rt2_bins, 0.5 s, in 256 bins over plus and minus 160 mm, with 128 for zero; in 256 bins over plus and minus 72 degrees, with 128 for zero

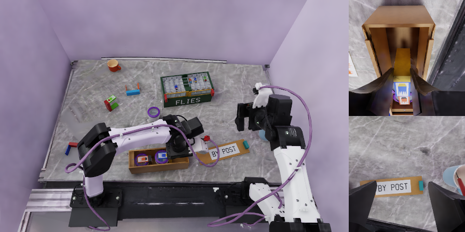R 251 -289 240, 75 14 -64, 18 -98 0, 84. L 158 -1 95, 1 -15 -99, -100 -8 0, 26. Camera -164 16 965, 51 -3 -86, -1 -100 2

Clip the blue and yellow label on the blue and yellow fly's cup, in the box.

0 128 128 128 128 128 128 8 128 131 118 128 128 128 255
